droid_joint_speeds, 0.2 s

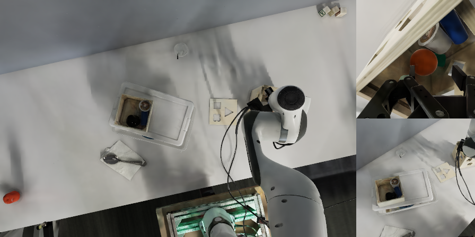R joints -11 15 -19 -116 -18 140 55, 530 -348 91, 0 -33 -94, 94 32 -11, 60. Camera 519 84 963, 4 0 -100, -21 -98 -1

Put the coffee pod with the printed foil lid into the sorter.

[0.08, -0.24, 0.01, 0.04, -0.03, -0.28, 0.02, 0.32]
